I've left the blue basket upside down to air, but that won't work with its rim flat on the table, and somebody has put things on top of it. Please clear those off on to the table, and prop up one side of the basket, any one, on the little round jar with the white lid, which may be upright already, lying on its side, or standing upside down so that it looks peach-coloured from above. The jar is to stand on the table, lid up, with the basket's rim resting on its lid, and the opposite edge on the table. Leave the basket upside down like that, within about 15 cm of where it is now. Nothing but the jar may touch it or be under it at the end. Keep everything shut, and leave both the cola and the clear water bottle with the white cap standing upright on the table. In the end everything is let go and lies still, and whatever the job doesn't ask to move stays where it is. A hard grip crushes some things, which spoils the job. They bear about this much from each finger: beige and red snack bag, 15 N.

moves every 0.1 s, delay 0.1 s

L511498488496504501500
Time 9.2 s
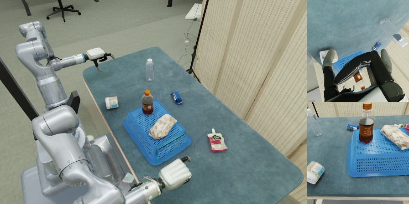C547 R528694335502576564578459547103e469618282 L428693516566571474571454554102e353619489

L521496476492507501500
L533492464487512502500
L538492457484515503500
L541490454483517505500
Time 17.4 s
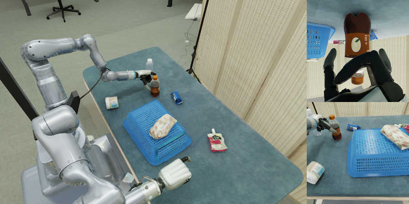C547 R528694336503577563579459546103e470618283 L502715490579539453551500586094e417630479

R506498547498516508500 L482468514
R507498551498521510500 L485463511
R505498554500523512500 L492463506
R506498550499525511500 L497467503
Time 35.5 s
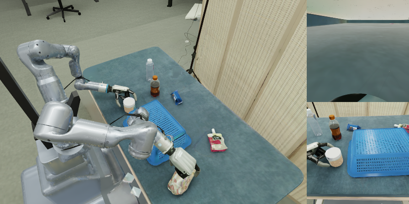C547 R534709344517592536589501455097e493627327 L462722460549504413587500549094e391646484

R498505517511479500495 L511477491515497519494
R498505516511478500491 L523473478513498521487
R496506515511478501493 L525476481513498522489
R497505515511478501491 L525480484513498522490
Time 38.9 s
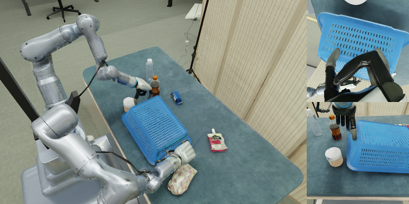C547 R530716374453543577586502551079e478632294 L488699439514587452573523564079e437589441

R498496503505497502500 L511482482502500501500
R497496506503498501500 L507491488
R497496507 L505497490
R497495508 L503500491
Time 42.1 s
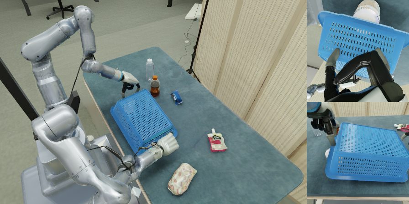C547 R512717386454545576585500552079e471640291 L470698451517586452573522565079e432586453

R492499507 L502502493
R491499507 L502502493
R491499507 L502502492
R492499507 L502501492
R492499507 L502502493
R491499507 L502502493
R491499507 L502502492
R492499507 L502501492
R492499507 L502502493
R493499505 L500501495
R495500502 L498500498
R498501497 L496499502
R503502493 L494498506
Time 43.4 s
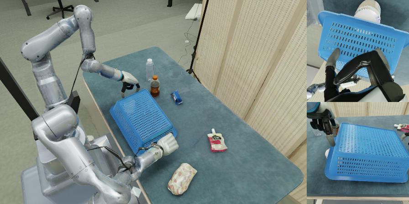C547 R511717386452543576585500553079e470640291 L469698451516585450573523564079e431586454

R509503483499499500505 L491496514
R514503475499500499505 L487495520
R510492466498499498509 L489489522500499500507
R503481462498499498508 L491484523500499500507
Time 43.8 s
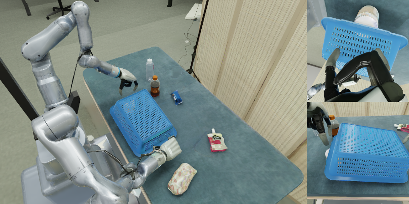C547 R514717380451541577585501553079e469637288 L466696456516585449574524563079e427583459

R501478465499499499509 L494477526500500500508
R500482471499500499507 L494474528500500500507
R499490484498499499505 L497477523500499499508
R499497495 L497482517500499500507
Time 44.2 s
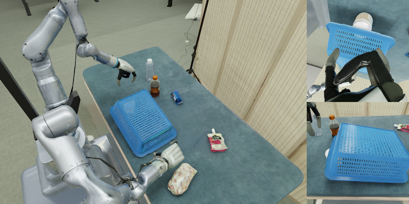C547 R515709368452543576585500553085e468626283 L464687466516585450574523563081e416575465

L497491508499499500505
L499497504
hold
hold
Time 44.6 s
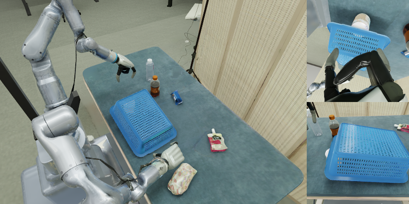C547 R515709367451543576584501554086e468624282 L463684469517585450574523563084e411571466

hold
hold
hold
hold
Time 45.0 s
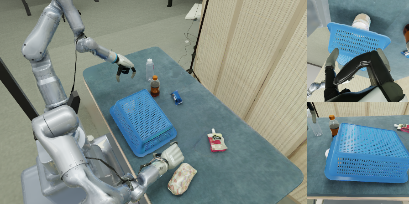C547 R514709367451543576584501554086e468624283 L463684469516585450574523563084e411571466

hold
hold
hold
hold
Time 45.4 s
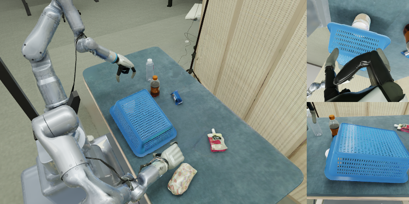C547 R514709367451543576584501554086e468624283 L463684469516585449574523563084e411571466

hold
hold
hold
hold
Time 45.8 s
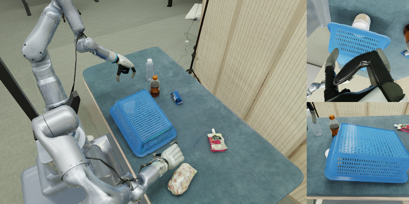C547 R514709367451543576584501554086e468624283 L463684469516585449574523563084e411571466

done
